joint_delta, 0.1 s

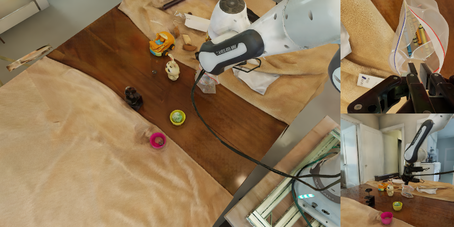R joints 35 20 -37 -131 15 157 18, 578 -42 92, 18 -9 -98, 49 87 1, 14. Camera 186 478 896, 36 -28 -89, -65 -76 -2

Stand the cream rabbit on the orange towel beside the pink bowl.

R506438485500465469439504
